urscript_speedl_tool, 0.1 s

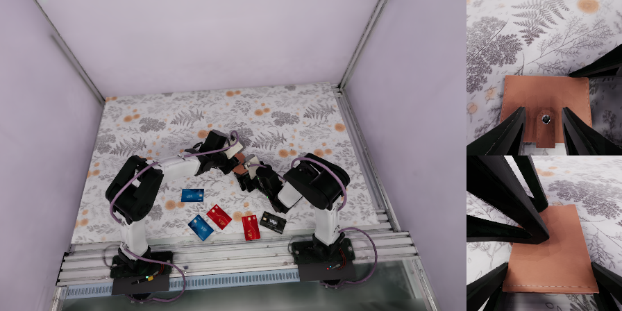R 26 900 446, -53 46 71, 80 0 60, 76. L -12 869 477, 53 75 39, 61 -1 -79, 39. Camera 912, -2 87 50, 100 2 0

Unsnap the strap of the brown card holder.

speedl(in_tool([0.000, 0.000, 0.000, 0.00, 0.00, 0.00]), a=5) # right
rq_move(70) # right
speedl(in_tool([0.000, 0.000, 0.000, 0.00, 0.00, 0.00]), a=5) # left
rq_move(151) # left
